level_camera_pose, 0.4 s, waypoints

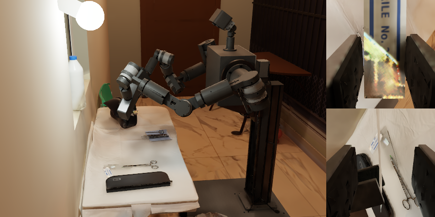R -158 592 1736, -42 66 -62, 32 75 58, 30. L -150 622 1667, 5 69 72, 35 -69 63, 24. Camera 833, 0 34 94, 100 0 0
R461648684458566438532575558030 L462655667505569572535431563024

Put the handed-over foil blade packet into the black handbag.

L467648675506568573534430562021
